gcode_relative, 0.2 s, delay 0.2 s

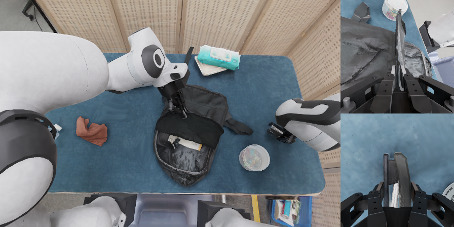R 392 -477 61, 0 2 -100, -88 48 1, 43. L 402 -31 175, -46 -50 -74, -89 19 42, 8. Camera 135 1 841, 36 2 -93, 9 -100 1

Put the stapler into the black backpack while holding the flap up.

T1 G91 G1 X-12.1 Y17.2 Z4.4 A-0.1 B1.1 C-2.9 S2.7
T2 G91 G1 X0.0 Y0.0 Z0.0 A0.0 B0.0 C0.0 S0.0
